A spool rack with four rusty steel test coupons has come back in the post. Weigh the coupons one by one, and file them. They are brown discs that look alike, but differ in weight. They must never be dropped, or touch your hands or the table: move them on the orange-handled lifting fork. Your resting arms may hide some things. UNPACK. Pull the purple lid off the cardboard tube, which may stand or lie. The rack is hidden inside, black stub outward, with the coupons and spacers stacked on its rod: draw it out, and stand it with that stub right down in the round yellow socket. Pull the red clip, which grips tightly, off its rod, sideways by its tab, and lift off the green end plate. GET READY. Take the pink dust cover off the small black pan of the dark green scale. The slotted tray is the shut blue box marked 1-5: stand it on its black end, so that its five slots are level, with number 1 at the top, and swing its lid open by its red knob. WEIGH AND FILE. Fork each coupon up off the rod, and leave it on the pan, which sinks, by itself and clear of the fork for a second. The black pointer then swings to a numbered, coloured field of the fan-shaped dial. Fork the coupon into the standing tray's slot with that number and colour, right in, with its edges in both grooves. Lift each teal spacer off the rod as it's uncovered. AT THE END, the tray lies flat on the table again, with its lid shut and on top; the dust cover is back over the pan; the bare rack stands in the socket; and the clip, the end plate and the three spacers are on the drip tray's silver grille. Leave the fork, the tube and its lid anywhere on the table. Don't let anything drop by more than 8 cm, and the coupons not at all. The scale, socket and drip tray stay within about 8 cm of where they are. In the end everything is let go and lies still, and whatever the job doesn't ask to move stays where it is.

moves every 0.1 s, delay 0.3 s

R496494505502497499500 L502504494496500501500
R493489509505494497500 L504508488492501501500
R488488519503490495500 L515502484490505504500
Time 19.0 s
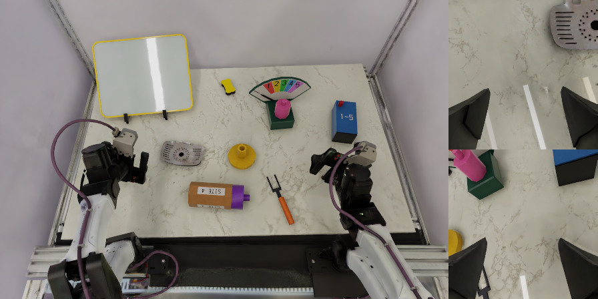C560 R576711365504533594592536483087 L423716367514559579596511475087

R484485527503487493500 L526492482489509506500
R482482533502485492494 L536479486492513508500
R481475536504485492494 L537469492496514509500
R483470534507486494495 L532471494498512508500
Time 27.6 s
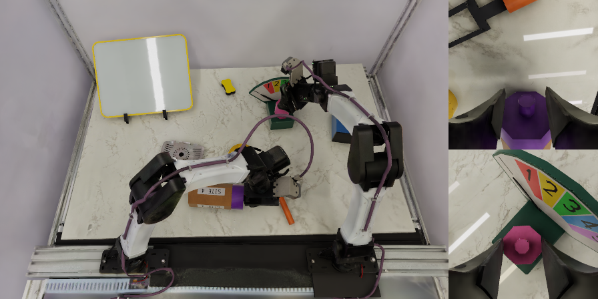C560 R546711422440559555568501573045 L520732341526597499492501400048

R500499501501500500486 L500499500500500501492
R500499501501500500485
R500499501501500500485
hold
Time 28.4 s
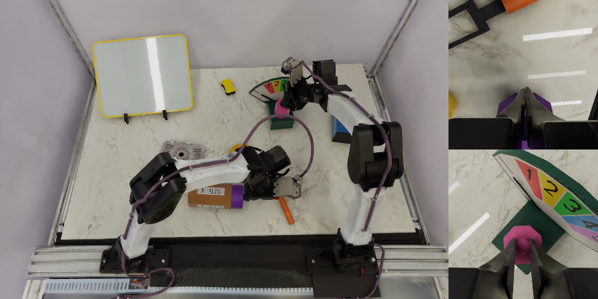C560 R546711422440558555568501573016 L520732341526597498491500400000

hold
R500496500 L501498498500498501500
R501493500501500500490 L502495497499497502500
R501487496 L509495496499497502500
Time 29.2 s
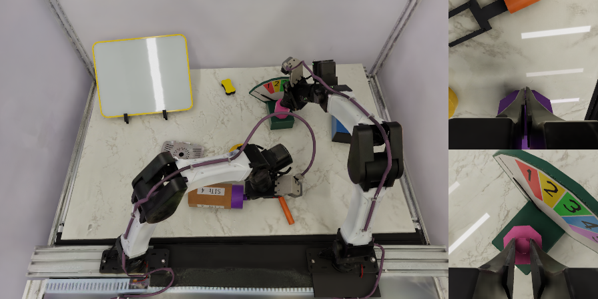C560 R546711422440558555568501574016 L522730341524597498493499400000

R504442495502499500490 L517498499502498500500
R508441497503498500490 L519498499502499499500
R521448501503499500490 L517500498502500498500
R533454504503500501490 L511503496500501498500
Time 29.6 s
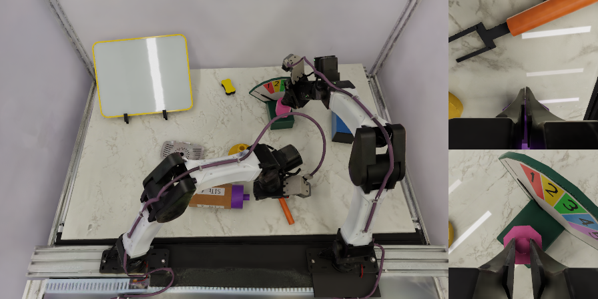C560 R546705421440559554568502574016 L526730341523597498493500400000

R541463506503501501490 L505504496500501498500
R543474509503502501490 L504504498
R539483512504502501490 L504504498
R537492515503502501490 L504504498
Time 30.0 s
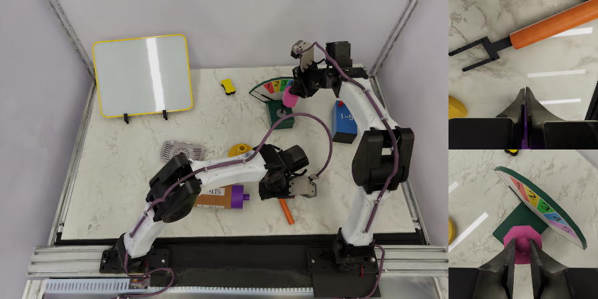C560 R553693423441558556568499573016 L530730341523597499492501400000

R526497513502500501490 L504504498
R525504515503502500490 L504504498
R523509515504503500490 L504504498
R526515518505505500490 L503504498
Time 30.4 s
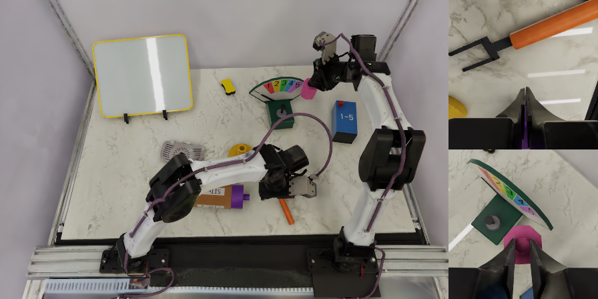C560 R569691427444556561572497569016 L530730341523597499492501400000

R516528516504506501490 L502503497
R506540512501507502490 L502501497
R497536509501506502490 L502499498
R486529507501505502490 L501499498
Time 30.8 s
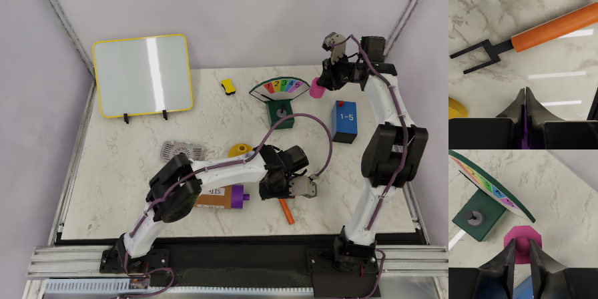C560 R576694430447555564575495566016 L530731341525597499492501400000

R476522506502504501490
R468520504501503501490
R472512503
R480508504502502501490
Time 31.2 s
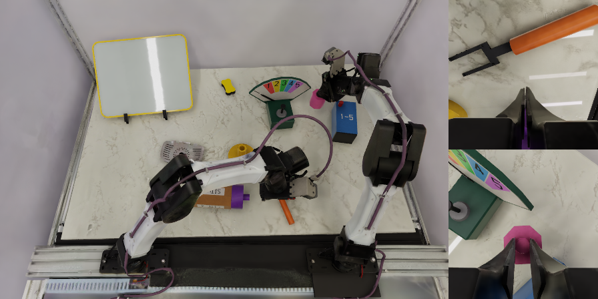C560 R576709429450557565578497562016 L531731341525597499492502400000

R488506505502502501490
R491508504
R490508503
R489507503
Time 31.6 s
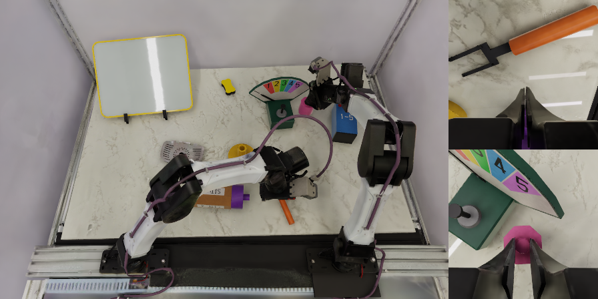C560 R569716428449558564578499563016 L531731341525597499492501400000

R491506503500501501490
R493506503499501501490
R494506503
R494509502498501501490
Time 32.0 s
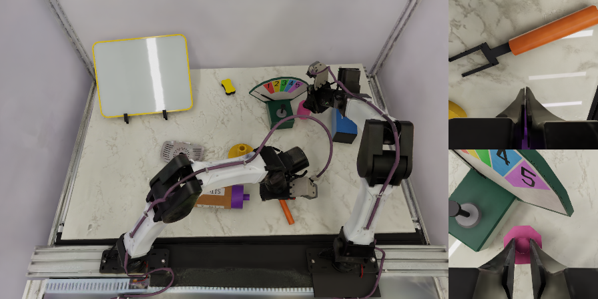C560 R568719427449557564578499563016 L531731341525597499492501400000

R494511501497501501490
R494509501497501501490
R494506502
R494503502
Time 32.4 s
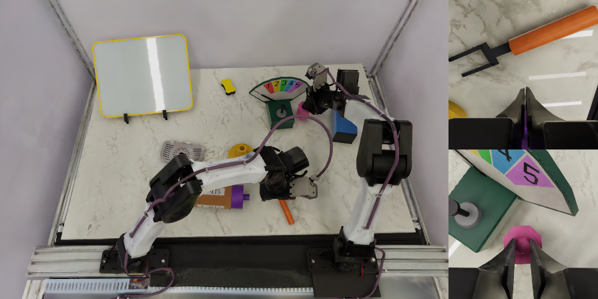C560 R568721427449558564578499563016 L531731341525597499492501400000

R494502502
R494502502
R494502502
R495502502
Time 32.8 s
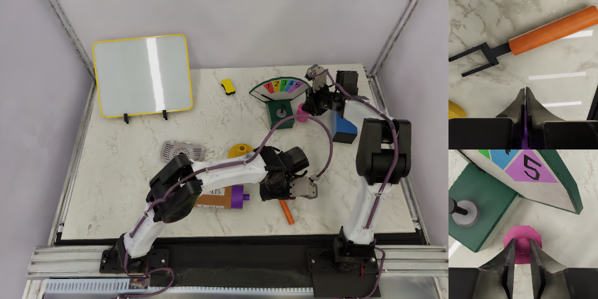C560 R568722426449558563578500563016 L531731341525597499492501400000

R497500502
R499499502
R500499502
R500499502
hold
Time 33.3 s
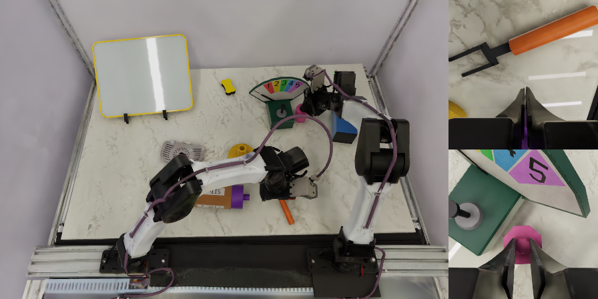C560 R566723426449559563578501563016 L531731341525597499492501400000

hold
hold
hold
hold
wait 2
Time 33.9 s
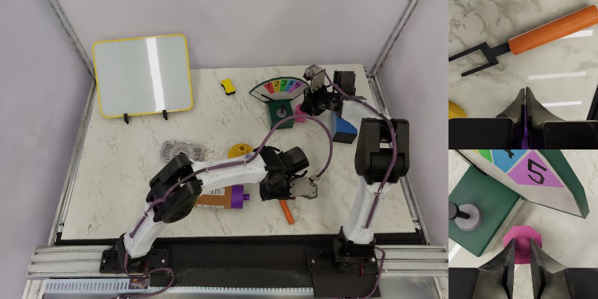C560 R566723427449559563578501562016 L531731341525597499492501400000

hold
R501499500500500500523 L494500500500500503514
R501499500500500500523 L488501499500500506506
R501499500500500500522 L482501500500499509527
L479501502501499511518
L480501504503499512536
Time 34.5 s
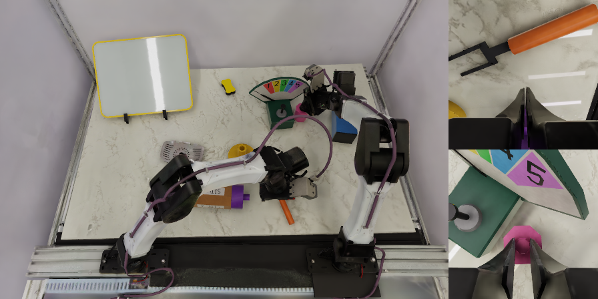C560 R566723427449559563578501562026 L530731340524597498492500400005

L482501506503500512520
R500496500 L487501510504501507514
R500494500502500500500 L491501514505502503500
R501489500 L489503514505502501500
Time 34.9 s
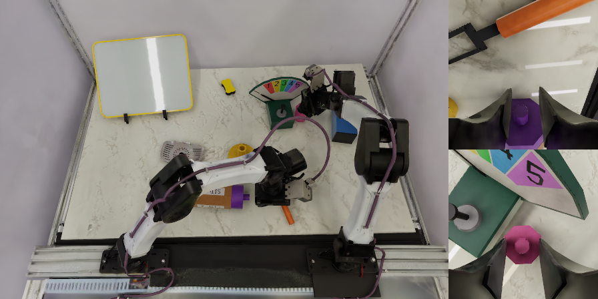C560 R566723427449559563578501562038 L524732339514599497492498400045

R500484500504500499500 L484503513504502501500
R500478499504500499500 L481500513504501500500
R500472497504500500500 L483492515505500498500
R501467491504500500500 L492488514505499497500
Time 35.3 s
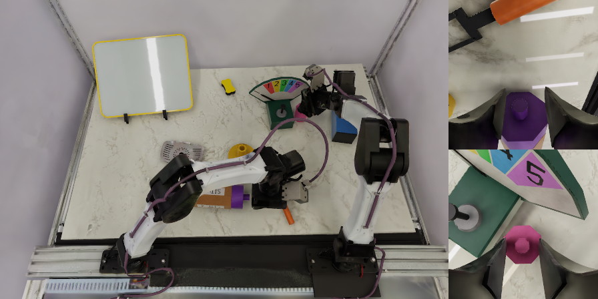C560 R566723427449559563578501562038 L520734338508600497491498400046

R501463487505500500500 L499488512505500497500
R501464485505500500500 L503492510504500498500
R502471483504500500500 L503494509503500499500
R502484481 L503493509503500499500
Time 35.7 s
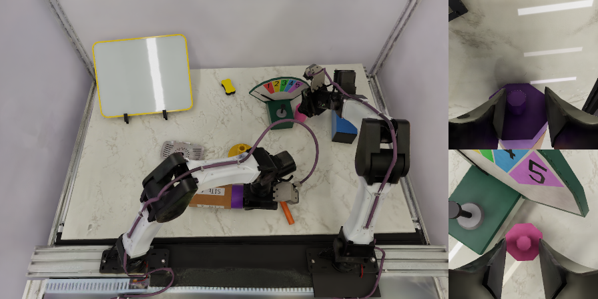C560 R566720426449559563578501562038 L515734339508600497492498400046

R502494483 L503493509503500499500
R502496484 L503493509503500499500
R503493485 L503493509503500499500
R503490484501500500500 L503494509503500499500
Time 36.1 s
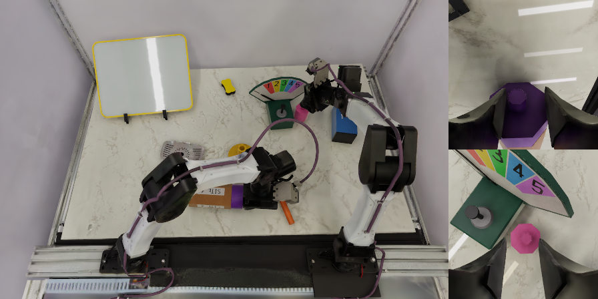C560 R566713424450556566578498562038 L515734339508600497492498400046

R504487484 L502496507
R503488486 L500498505
R503491489 L499500503
R502495490
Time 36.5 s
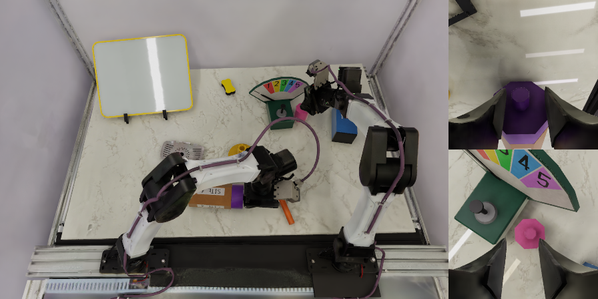C560 R566713422450557565578499562038 L516732340509600499493499400046

R503497490
R503497490
R503496491
R502495493
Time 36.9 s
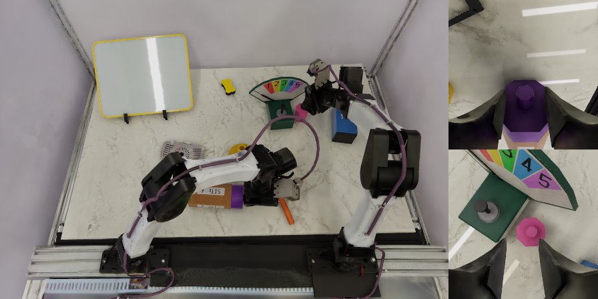C560 R566711421450557565578498562038 L516732341508600500493500400046

R501495497
R501497499
hold
hold
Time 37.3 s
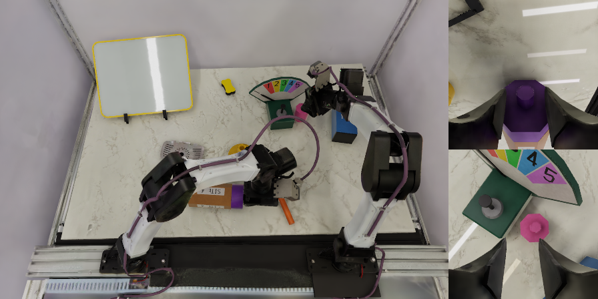C560 R566710419450557565578498562038 L516732341508600500492500400046

hold
hold
hold
L500500499500500500460
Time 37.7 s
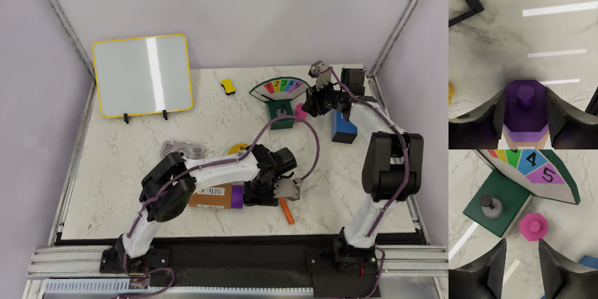C560 R566710419450556565578498562038 L516732341508600500492500400046

L500500499500500500460
L500500499500500500466
L500500500500500500481
L500500500500500500481
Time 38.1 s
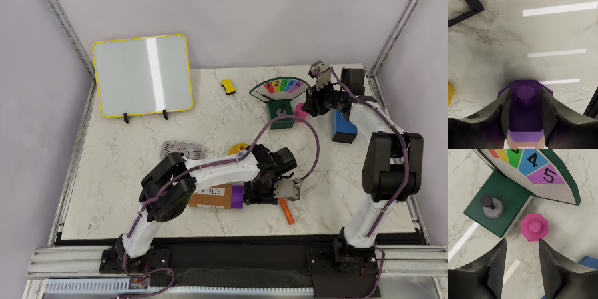C560 R566710418449556565578498562038 L516732341508600500492500400027

L500500500500500500481
L500499497499498502490
L501499495498497504490
L508499494498497504490
L514501494498497504490
L517504493498498504490
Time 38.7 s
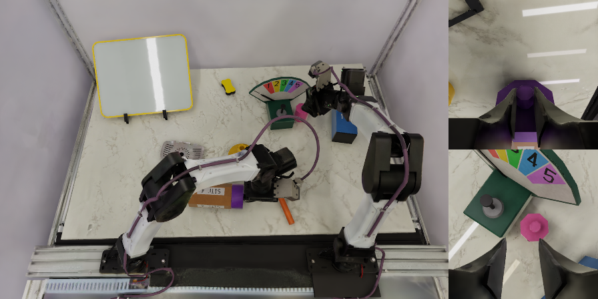C560 R566710418449556565578498562038 L516731341508600500492500400020

L517505491499499504490
L513504489499499503490
L510504490
L506506493499499503490
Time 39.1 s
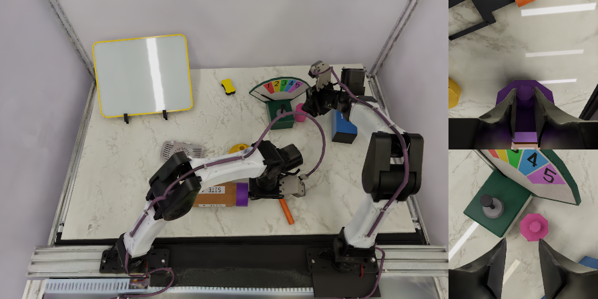C560 R566710418449556565578498562038 L520730343508600499495500400020

L506508495499499503490
L507510495499500503490
L507509494
L505509495500501502490
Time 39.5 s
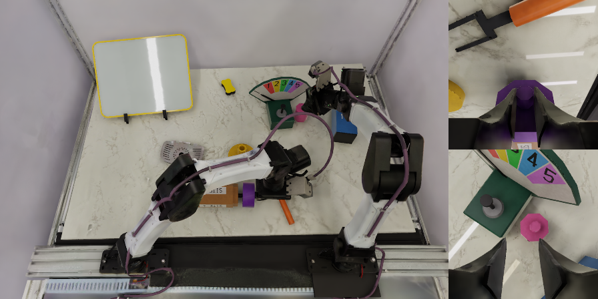C560 R566710418449556565578498562038 L525729342509600500494500400020

L503509496500501501490
L500509496
L500509496
L500509496
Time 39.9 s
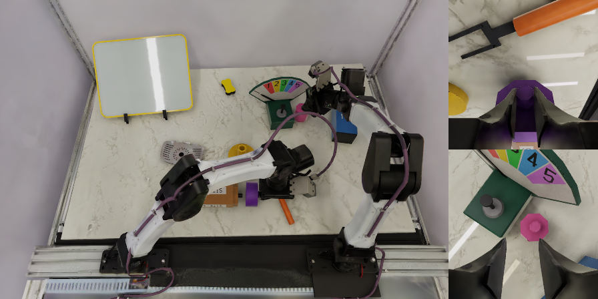C560 R566710418449556565578498562038 L527729342509600500494501400020

L500509496
L500509496
L500509495
L499508496
L499507496
L499505498
L498504500
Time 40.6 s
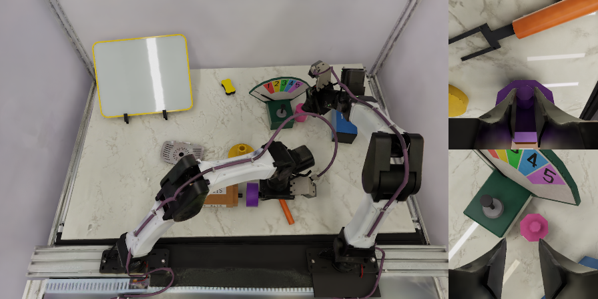C560 R566710419449556565578498562038 L527730342510600500493501400020

L498502500
hold
hold
hold
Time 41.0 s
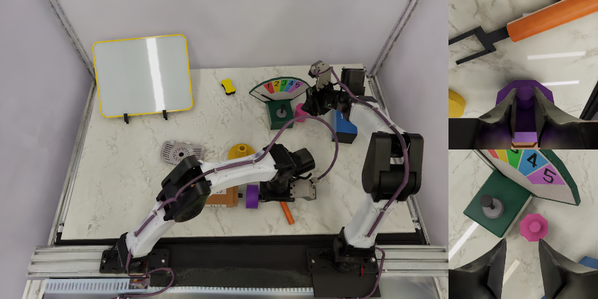C560 R566710419449556565578498562038 L527731341508600500493501400020

L497496498499500501490
L495493496498500501490
L495478495497500500490
L496463494497500498490
L495445494497500498490
L495431494497499496490
L492421499499499494490
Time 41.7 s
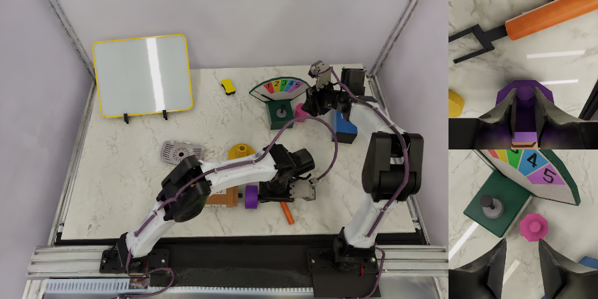C560 R566710419449556565578498562038 L526731340506600499493499400020

L485419502500499493490
L466424505500499493490
L451428507501498493490
L456444506500499494490
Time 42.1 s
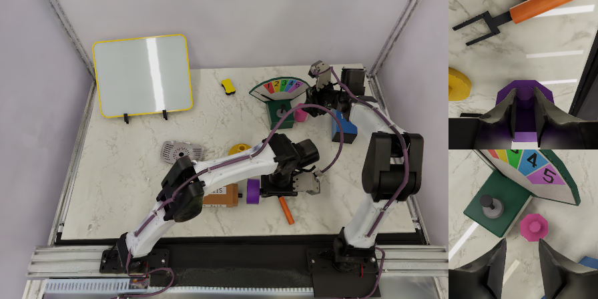C560 R566710419449556565578498562038 L527718341509600499493500400020

L455458505500499496490
L458473503
L455483502
L452482504500501498490
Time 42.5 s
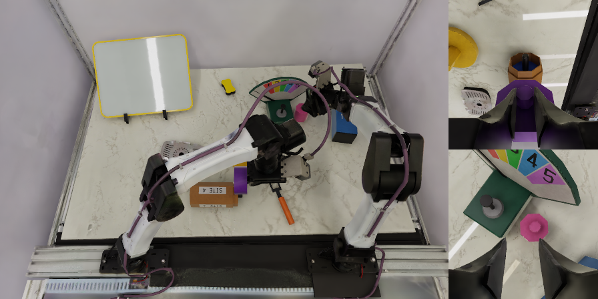C560 R566710419449556565578498562038 L517701343513599502497502400020

L452479507501501496490
L454480505502501495490
L456485507503502495490
L457490508503502495490
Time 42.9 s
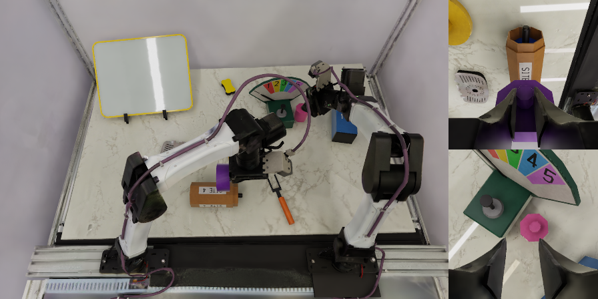C560 R566710419449556565578498562038 L501699344509600500499500400020

L458494508503502495490
L458497510503502495490
L459500510504502495490
L460502510504503495490
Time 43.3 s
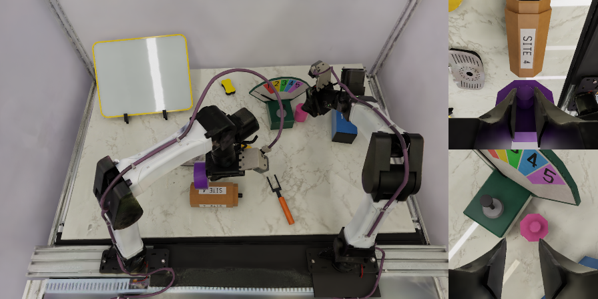C560 R566710419449556565578498562038 L487698346509600500501500400020

L462507511504502495490
L464511512505502495490
L466513512505501495490
L470518513506501495490
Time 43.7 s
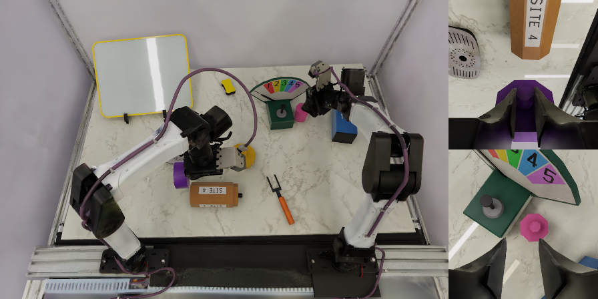C560 R566710419449556565578498562038 L472701348508600501503501400020

L474521515507500495490
L478523516507500495490
L483528513506499496490
L488529511505499496490
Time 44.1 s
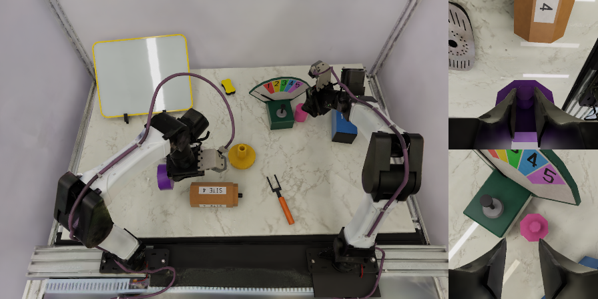C560 R566710419449556565578498562038 L462708349508600502506502400020

L492529508505499496490
L495519508505500496490
L498515508505500497490
L500512507504501497490
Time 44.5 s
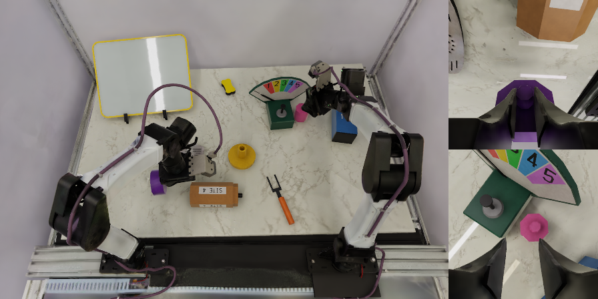C560 R566710419449556565578498562038 L455719350508600502510501401020

L500513505503501498490
L499512503
L499509503501501499490
L499508502
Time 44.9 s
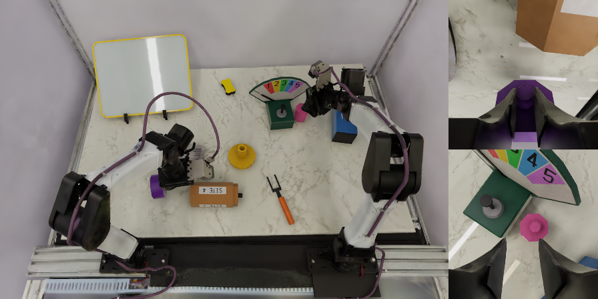C560 R566710419449556565578498562038 L453726350508600504511503401020

L498507501499501499490
L497507499
L497507498498501500490
L497508498
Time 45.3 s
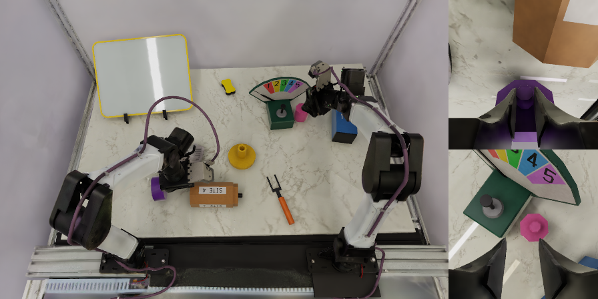C560 R566710419449556565578498562038 L453729350508600504511503401020

L497505499
L498503500
hold
hold
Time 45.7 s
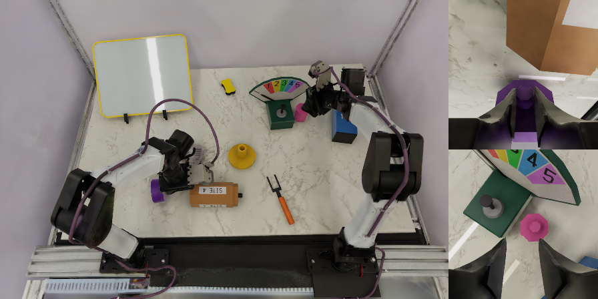C560 R566710419449556565578498562038 L453731349507600502511501401020

hold
hold
hold
L500500500499501499525
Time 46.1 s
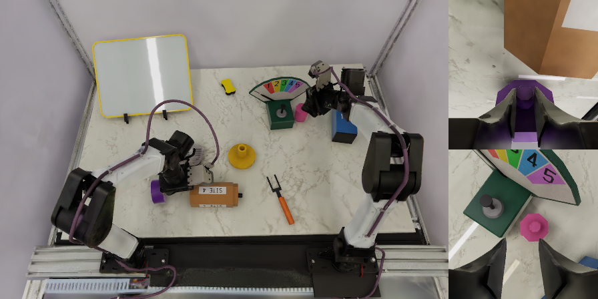C560 R566710419449556565578498562038 L452732349507600502511501401020

L501500500499501499525
L501500499499500499523
hold
hold
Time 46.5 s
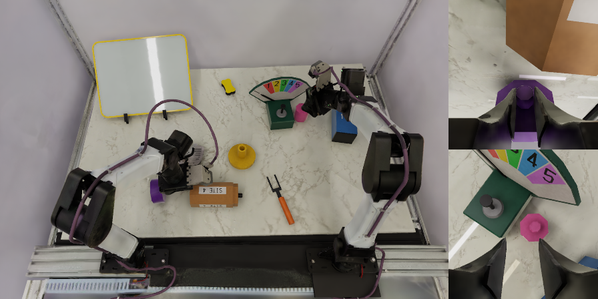C560 R566710419449556565578498562038 L452732349507600502510502401042

hold
hold
L501497500501500500500
L501495501
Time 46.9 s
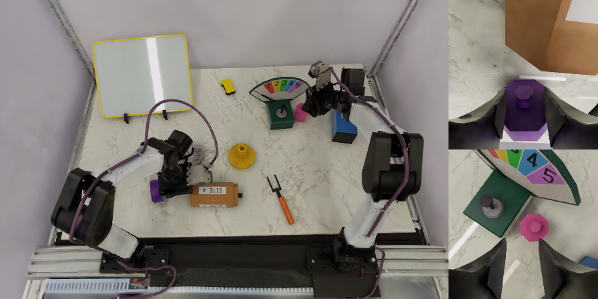C560 R566710419449556565578498562038 L452732349508600502510501401044

L501489502504500498500
L501483503506499497500
L501475499506499498500
L501469495504498499500
L502462493501497504500
L503454495500495509500
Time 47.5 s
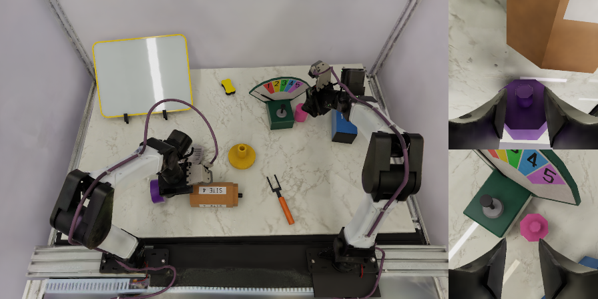C560 R566710419449556565578498562038 L452730349510599505510504401044

L516455497501496512514
L525462495500498514514
L523475492498498514510
L526484490498499515518
